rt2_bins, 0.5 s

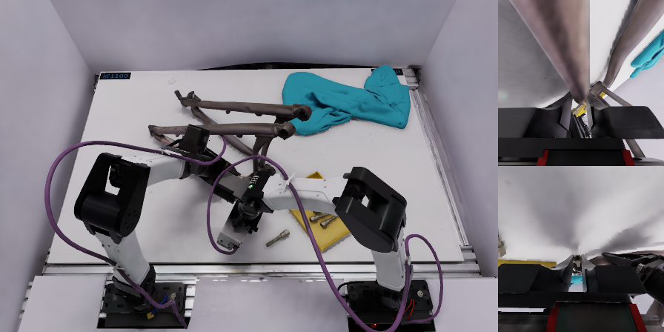R 244 37 35, 22 14 -97, 40 89 22, 17. L 335 89 28, 34 -44 -83, 66 -52 54, 28. Camera -176 24 953, 51 1 -86, 0 -100 -2

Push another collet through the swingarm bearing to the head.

0 135 136 129 150 120 97 255 128 128 128 128 128 128 255
